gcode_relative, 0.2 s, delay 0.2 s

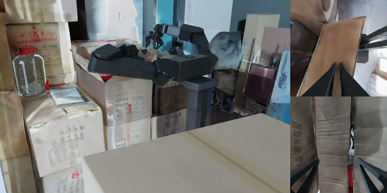R 592 -264 1004, 38 17 -91, -18 -95 -25, 99. L 223 169 944, 0 -50 -87, -100 -6 3, 12. Camera -959 1178 1343, 70 -62 -34, -66 -75 0

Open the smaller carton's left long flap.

T1 G91 G1 X1.7 Y1.0 Z-12.3 A0.0 B0.1 C0.0 S99.4
T2 G91 G1 X19.8 Y-6.9 Z10.8 A0.8 B0.1 C4.3 S28.9
